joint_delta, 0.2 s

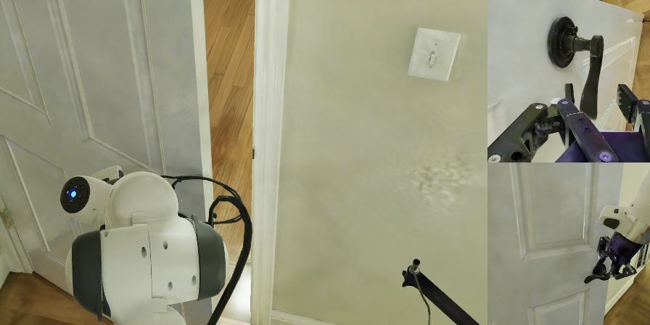R joints -9 14 29 -133 -70 152 12, 552 177 137, 46 -20 -87, -80 32 -50, 48. Camera -355 -215 1538, 62 12 -77, 19 -98 0

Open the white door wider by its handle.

R518586474559426500547501
